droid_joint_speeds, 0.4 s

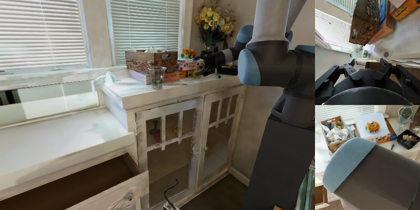R joints -240 -76 132 -105 -25 -62, 476 -105 493, 65 69 -32, 3 -44 -90, 85. Camera -3 688 637, 64 -67 -38, -72 -70 0

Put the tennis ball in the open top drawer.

[0.19, 0.09, -0.19, -0.96, -0.83, 0.52, 0.00]
